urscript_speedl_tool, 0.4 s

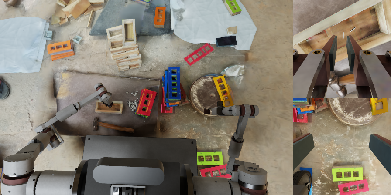R 368 1161 343, 1 97 26, 100 0 -4, 78. L -266 1381 458, -1 100 -1, 87 0 -49, 15. Camera 1443, -1 94 35, 100 1 0

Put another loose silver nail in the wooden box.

speedl(in_tool([0.000, 0.000, 0.000, 0.00, 0.00, 0.00]), a=5) # right
rq_move(0) # right
speedl(in_tool([0.013, -0.001, -0.003, 0.00, 0.00, -0.07]), a=5) # left
rq_move(202) # left
